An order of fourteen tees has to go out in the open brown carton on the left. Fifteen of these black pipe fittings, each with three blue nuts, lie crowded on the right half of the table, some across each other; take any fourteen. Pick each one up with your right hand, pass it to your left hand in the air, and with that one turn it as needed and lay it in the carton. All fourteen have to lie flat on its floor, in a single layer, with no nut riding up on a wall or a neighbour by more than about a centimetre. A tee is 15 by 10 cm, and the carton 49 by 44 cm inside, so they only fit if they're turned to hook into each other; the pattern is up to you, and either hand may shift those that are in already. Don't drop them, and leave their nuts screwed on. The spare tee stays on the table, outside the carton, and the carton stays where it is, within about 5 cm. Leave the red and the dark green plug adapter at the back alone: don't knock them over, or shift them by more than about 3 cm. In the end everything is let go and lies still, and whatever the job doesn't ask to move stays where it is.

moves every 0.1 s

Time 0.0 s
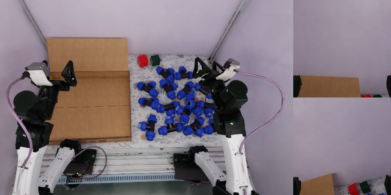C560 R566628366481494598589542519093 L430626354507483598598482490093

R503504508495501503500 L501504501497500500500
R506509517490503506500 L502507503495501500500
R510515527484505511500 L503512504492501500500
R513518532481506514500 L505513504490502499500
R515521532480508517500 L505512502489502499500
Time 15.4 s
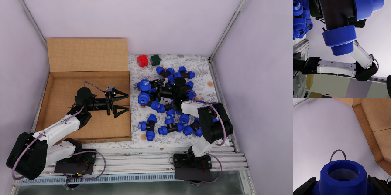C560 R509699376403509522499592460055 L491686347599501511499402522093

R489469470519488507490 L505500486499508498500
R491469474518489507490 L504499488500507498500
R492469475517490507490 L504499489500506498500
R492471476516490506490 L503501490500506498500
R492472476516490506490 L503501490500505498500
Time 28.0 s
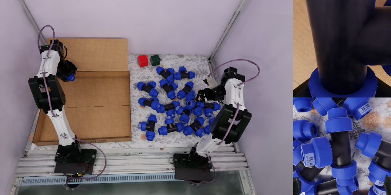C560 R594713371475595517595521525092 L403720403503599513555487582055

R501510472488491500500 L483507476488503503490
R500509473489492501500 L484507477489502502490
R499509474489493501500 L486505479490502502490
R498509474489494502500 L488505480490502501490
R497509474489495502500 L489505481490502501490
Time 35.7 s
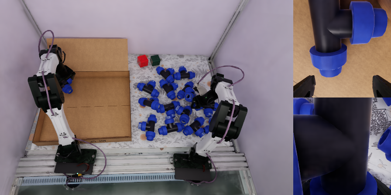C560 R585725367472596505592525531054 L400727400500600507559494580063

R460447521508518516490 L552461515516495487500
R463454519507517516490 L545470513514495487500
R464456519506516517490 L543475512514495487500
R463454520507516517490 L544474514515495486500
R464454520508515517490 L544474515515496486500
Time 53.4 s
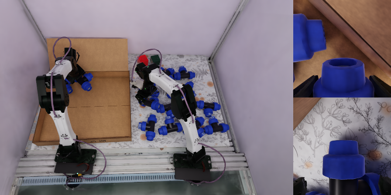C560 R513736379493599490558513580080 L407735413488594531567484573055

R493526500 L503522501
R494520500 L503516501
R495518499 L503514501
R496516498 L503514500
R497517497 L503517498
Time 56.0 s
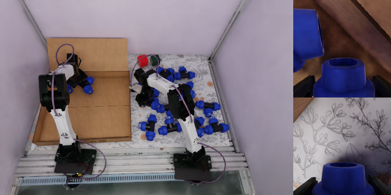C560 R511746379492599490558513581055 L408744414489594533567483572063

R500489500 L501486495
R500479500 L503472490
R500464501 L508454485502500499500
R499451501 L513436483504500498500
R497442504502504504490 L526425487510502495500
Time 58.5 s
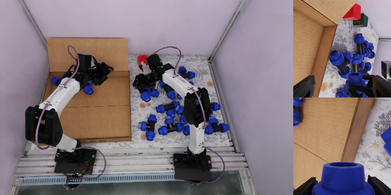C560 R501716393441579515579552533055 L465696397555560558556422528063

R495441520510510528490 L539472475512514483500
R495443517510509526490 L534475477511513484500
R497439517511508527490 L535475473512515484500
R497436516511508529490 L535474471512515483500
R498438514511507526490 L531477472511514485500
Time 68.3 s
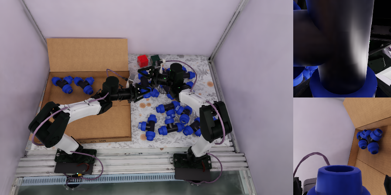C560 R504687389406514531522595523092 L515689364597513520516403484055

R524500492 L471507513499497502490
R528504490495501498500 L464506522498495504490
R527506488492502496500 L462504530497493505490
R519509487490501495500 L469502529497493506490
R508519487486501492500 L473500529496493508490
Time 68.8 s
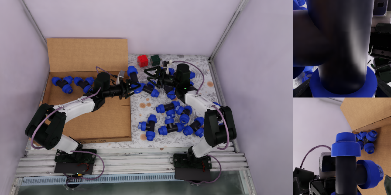C560 R512686388408517535525595520092 L502693374593520531524403491055

R503528489484502490500 L473495532496492508490
R500531491483503489500 L473493534497491508490
R498528492484504488500 L469497533496489510490
R494524491485503488500 L467503532494488511490
R494519492487503488500 L467506530493488512490
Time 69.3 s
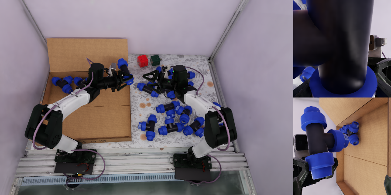C560 R512695385412533534536593503092 L491692386586530542534406500055

R495520491487503487500 L464508529492487512490
R496523490487503486500 L462511528491487513490
R497524489487503486500 L464513526491488512490
R497525487487502485500 L461517524489487513490
R498527486487502484500 L459520522488487514490
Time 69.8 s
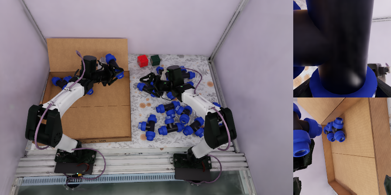C560 R510701382419549532549587491093 L477692395573544553544411513055

R499526487487502485500 L460520518488488513490
R500528485487502484500 L457520516488488514490
R502530483486501483500 L455520513487489514490
R503529483487501483500 L458520511487490513490
R504528481488500483500 L456521508486490513490
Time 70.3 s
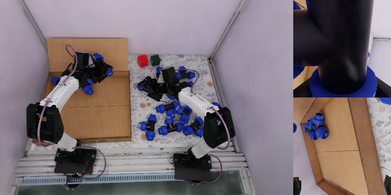C560 R509707378429564527562576482093 L461696400556560557553421530055

R505528480488500482500 L455523504486490513490
R506526480489499482500 L457522502486491513490
R507524479489499482500 L455522499485491513490
R508524478489499481500 L454522497484491513490
R509522477489499482500 L456521495484491512490
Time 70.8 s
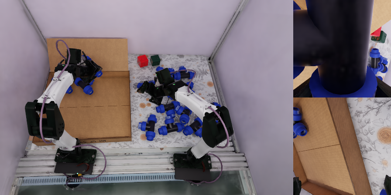C560 R510712372441578521575563478093 L445701401540574555559434546055

R511522477489498481500 L454522491483491512490
R513521476490498480500 L454523487482492512490
R514520476490498481500 L455523486482493511490
R514519475490497480500 L455523482481493511490
R515518474490497480500 L455524479480493511490
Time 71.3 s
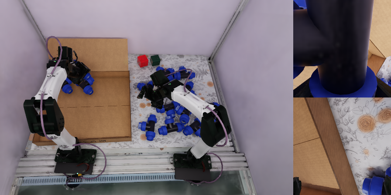C560 R513716365455588514585547477093 L429706398524585546560450562055

R516516476491496480500 L458523478480494511490
R518515475491496480500 L457523475479494510490
R520514474491496479500 L457523473478495510490
R520513475491496480500 L459523471478495509490
R521513475492495479500 L459524468477495509490
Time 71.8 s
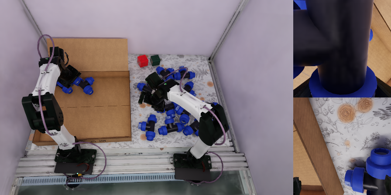C560 R516719359471595508593530479093 L414712391510594532560469574055

R522512475492495479500 L461524466476496508490
R521511476492495480500 L464523466477496507490
R519509480493497483500 L473518472480497505490
R518509483493497485500 L479518474482498503490
R517510485494498486500 L484517477484499502490
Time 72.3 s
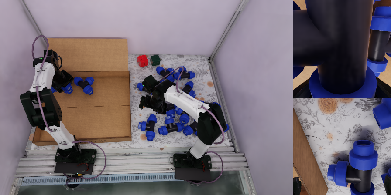C560 R520721354485599504597516483093 L403717384502599516559486580055

R516510486494497486500 L485518478485499502490
R514510486494497487500 L486517478486498501490
R513509486495498488500 L488517479486498501490
R512507488495498489500 L490517479486498500490
R512506488495498490500 L492518479486499500490
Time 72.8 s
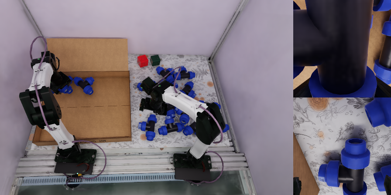C560 R522722353492600503599509486093 L399719382499599511558491581055

R513507488495499490500 L493518478486499500490
R513507488495499490500 L493517478486498500490
R512507488494499490500 L494517478486498499490
R512507488494499491500 L496516478487498499490
R511507489494499492500 L498515479487498498490
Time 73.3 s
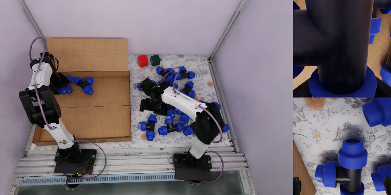C560 R522723352494600503599506487093 L397721381498600509558494581055

R510506490495499492500 L499513480488499498490
R510505490495500493500 L500513480488499498490
R510506489495500493500 L500513481488499498490
R509505490495500494500 L500512482489498498490
R507503493496500495500 L501508486492499498490
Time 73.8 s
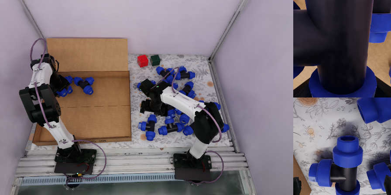C560 R524724351499600500599502488093 L396724378499600502558499582055

R505501495498500497500 L501503491496499499490
R502500498 L501500495
L501500498
R499498501
R499498501 L500498501
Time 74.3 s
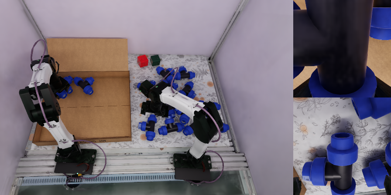C560 R525725350501600498599498488093 L397725376499600498557502582055

R499498501 L500498501
R499498501 L500498501
R499498501 L500498501
R499498501 L500498502
R499498501 L500498502
R499498501 L500498502
R499498501 L500498501
R499505502501500501487 L501504503501501501490
R498511503501499501487 L502510505501502501490
R499519502501498501490 L502517504
R500526501 L501520506
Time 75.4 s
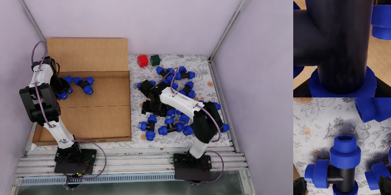C560 R524726350500600500599500488080 L397727375500600498557502582055

R502531499 L500523506
R501531500 L500524507
R501533500 L500526507
R502536499 L500527507
R502536499 L499527507
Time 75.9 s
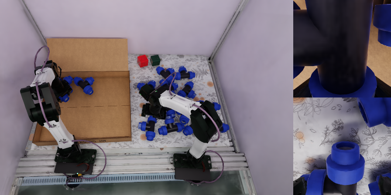C560 R524734350499600501599501488080 L397734375499600499557501582055

R502533499 L500525506
R502528499 L500522506
R502522499 L500517505
R503521498 L500515505
R504521497498499498500 L500516504
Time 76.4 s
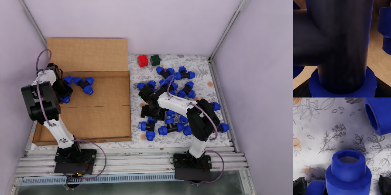C560 R524739351498600502599502488080 L397738376499600500557501582055

R505523496497499498500 L501517504
R506524495497499497500 L501518503
R505523495497499497500 L501517503
R505520495497499498500 L501514503
R506517495497499498500 L501512503
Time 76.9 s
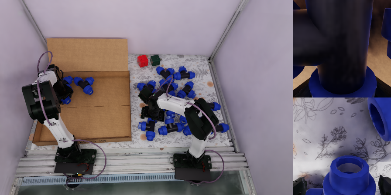C560 R523742351498600502599502488080 L397741376499600500557501582055

R506515495497499498500 L502510503
R506514495497499497500 L502509502
R506513495497499497500 L502509501
R506513494496499497500 L501509501
R506512495497499497500 L501508501
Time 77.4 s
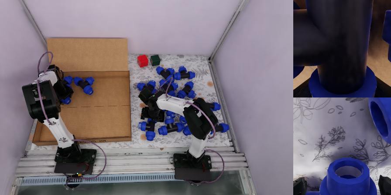C560 R524745351499600501599501489080 L396743377499600499557501582055

R504508496 L501505501
R502503499 L501502501
hold
hold
hold
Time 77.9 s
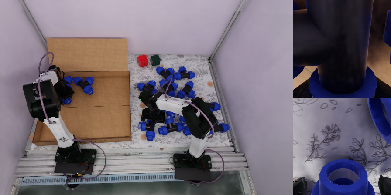C560 R525746350500600499599499490080 L397744377499600499558502582055

hold
hold
R500499501500500500461 L500499499500501500514
R500499501500500500461 L501499499500501500508
R500499501500500500474 L501499500500500500507
R500499500500500500487 L501499500
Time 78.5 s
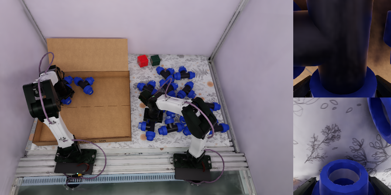C560 R525746350500600499599499490055 L396744377498600499558502581063

R500499501500500500487
R500499501500500500487
hold
R500491501 L501484499
R499482501 L502469499
R496467503501502504490 L507449504503499498500
R492453505502504507490 L511432510508499497500
R487447507503507513490 L525430517515498494500
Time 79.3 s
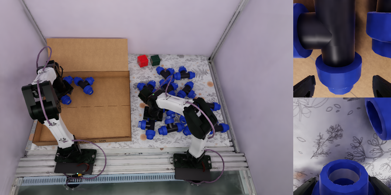C560 R524741351500600500599500489055 L397733379498600502559500581063

R482444508503510519490 L538438519519497490500
R481451507502511521490 L546452518520497486500
R480458506501511522490 L547461520520497484500
R481466505500509519490 L538470518517497485500
R479466506501509520490 L537473518518497484500
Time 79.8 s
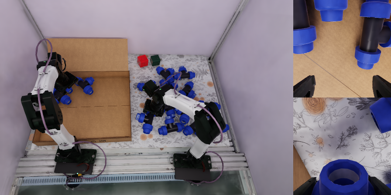C560 R521730354485599503597515480055 L410718384508597521558478579063

R476463509502509522490 L539474519518498483500
R476464510503508522490 L536476518517499485500
R474460513504508524490 L540471519519501484500
R473459515505507525490 L542469519520502482500
R474461514505506524490 L537472516518502483500
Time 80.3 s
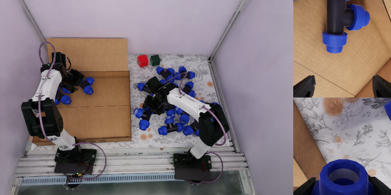C560 R517724356469595505591531471055 L424712388524590537553456573063

R473458516506506525490 L540469515518503482500
R473456516506506526490 L542468515519504481500
R475459515505505525490 L538471513517504483500
R475458515505505526490 L542468510517506482500
R474457515506504527490 L543465509518507480500
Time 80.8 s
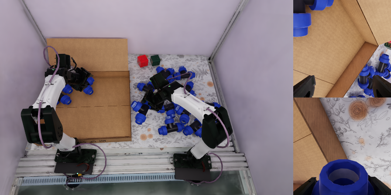C560 R513717361453588511581547466055 L437705390540578549546437563063

R476459512506503525490 L538469507516506482500
R477458512506502526490 L541467503516508481500
R478457512506502527490 L542464502517510480500
R480461511505501525490 L538467501515509482500
R480458511506500526490 L540466496515511481500
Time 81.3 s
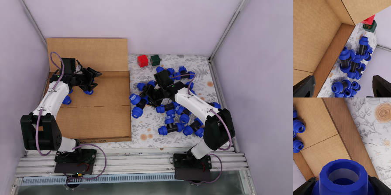C560 R509710366438577516569563463055 L450700389557563553538423550063

R479454511507499528490 L541465493516513480500
R481456508507498526490 L536469492514512483500
R482453509508497527490 L538467488515514482500
R482451509509497528490 L539466485515515481500
R484454507509496526490 L534469485513514483500
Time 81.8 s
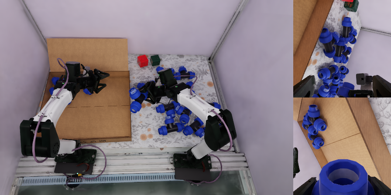C560 R506705370425564520554575463055 L463695384572547551530412538063

R485452506510495527490 L534469480513516483500
R486449505511494528490 L534468476514517482500
R487451503511494526490 L530472477513516484500
R490450501513492526490 L531473471512518484500
R491449499514491526490 L530472469513519484500
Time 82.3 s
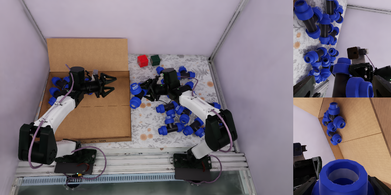C560 R504700374415547522539586466055 L473691376586530541521406527063

R492451497514491524490 L526475470512518486500
R495453495514490524490 L526478464512519486500
R496453492516488524490 L524478462512520487500
R498456490515488523490 L522481462511519488500
R500459487516487522490 L521482458511520488500
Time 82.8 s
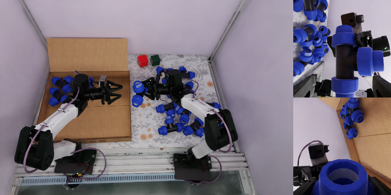C560 R505696375407531521525593473055 L482690365595518527514403518063

R500462484517486521490 L519484458511520488500
R501466482517486519490 L517487457511519489500
R500469484515488516490 L512486468510515491500
R499474484514488513490 L511485473509512492500
R498480484513489511490 L510486477509510493500
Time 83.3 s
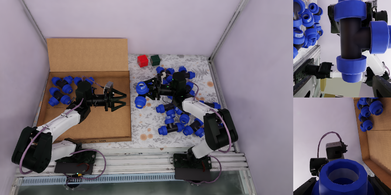C560 R506691372402513515511598485055 L488690353599508510507401510063

R498486484511490510490 L511489477508510494500
R499489485510491508490 L509491479507509495500
R499488486509492508490 L507490483506508495500
R499486487509492507490 L505492486506507495500
R499487488509493507490 L505493487505506496500
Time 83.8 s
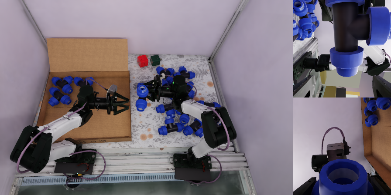C560 R505692370401507510506599491055 L492689347600504503504400506063

R500488489508493506490 L505494487505506496500
R500490488507494505490 L505495488504506497500
R500490489507494505490 L504496489503505497500
R500490490506495504490 L503496493503504497500
R500490491506495504490 L502496494503503498500
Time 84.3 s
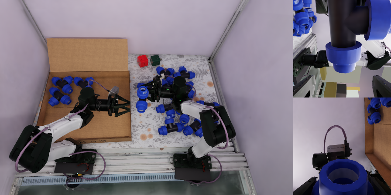C560 R505691368400504508504600494055 L493689344600502499502400504063

R500490492505496504490 L501496497502503498500
R500490492505496503490 L500497497502502498500
R500491492504496503490 L500497498502502498500
R500492494504496503490 L500497498502502499500
R501493495503498502490 L500498498502502499500
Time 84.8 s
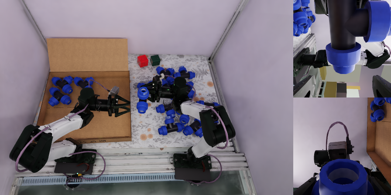C560 R505690367400502505502600496055 L494689343600501498501400503063

R500495497503499501490 L500498498
R500498499
R500498500
R501498501
R501498501
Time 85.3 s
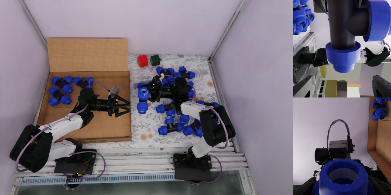C560 R505690366400501504501600497055 L494688343600501497501400502063

R501498501
R500498501
R500498500
R500498501
R500498500
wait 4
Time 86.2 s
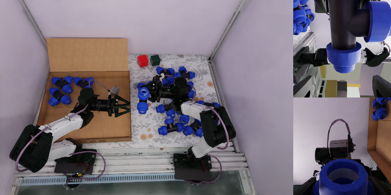C560 R505689366400502504501600498055 L494688343600501497501400502063

hold
L503500501499501499530
L505500500499501499530
L509499500499502498521
L512497498499502497500
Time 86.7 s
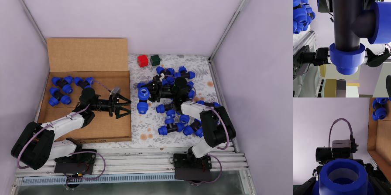C560 R505689366400502504501600498055 L495689342600501495501400504092

L519495499500501496500
L524493500500499497500
L527491501501498497500
L525488503502497497500
L521489506503497497500
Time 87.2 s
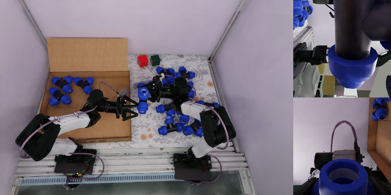C560 R505689366400502504501600498055 L504690340600500491501400506092

L513491507502496498500
L511491506502497498500
L510491504502497498500
L511491503502498498500
L512493503502498498500
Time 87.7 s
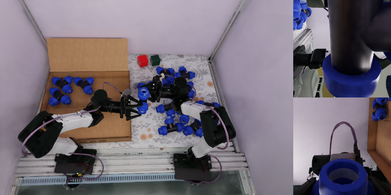C560 R505689366400502504501600498055 L508690341600500492500400505092

L511493504502498498500
L512493504502498498500
L508491503502498497500
L506491503503498497500
L503490503503498497500
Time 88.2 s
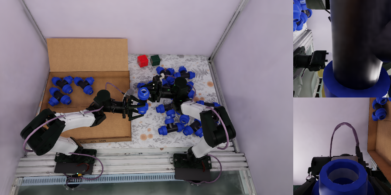C560 R505689366400502504501600498055 L510690341600501493501400506092

L502491503502499497500
L502491502502499497500
L502491502502499497500
L502492502
L501494502
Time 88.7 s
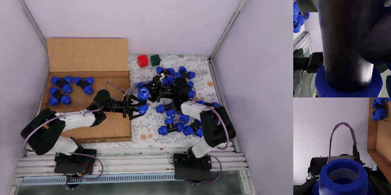C560 R505689366400502504501600498055 L511689341600499494499400504092

L501497501
hold
hold
hold
L500501500500500501460
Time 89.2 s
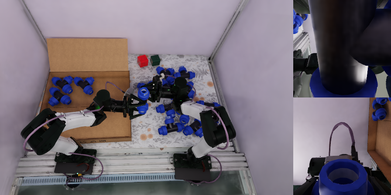C560 R505689366400502504501600498055 L511688342600498494498400504086

L500501500500500501460
L500501500500500501461
L500501500500500501485
L500501500500500501486
L500501500500500501486
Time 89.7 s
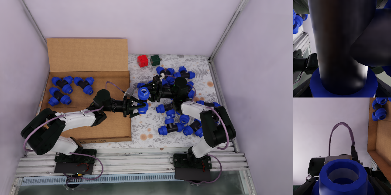C560 R505689366400502504501600498055 L511688342600498494498400504055

L499501499500500501486
hold
hold
hold
hold
